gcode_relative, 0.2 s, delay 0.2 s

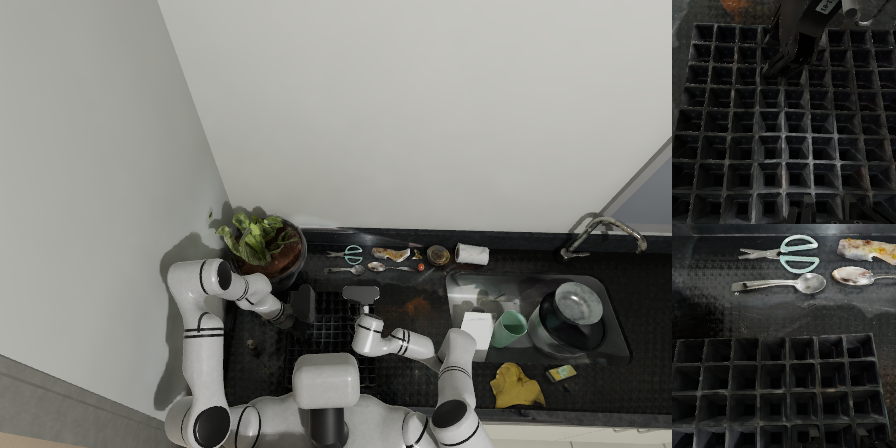R 356 -78 88, 42 1 -91, 3 -100 1, 33. L 301 81 88, 1 -38 -93, -100 -3 0, 31. Camera -91 -10 1283, 56 2 -83, 3 -100 0

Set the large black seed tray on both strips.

T1 G91 G1 X1.0 Y-0.5 Z0.6 A0.0 B-0.2 C0.0 S44.7
T2 G91 G1 X0.6 Y1.0 Z-1.0 A0.3 B-0.2 C-0.1 S44.6
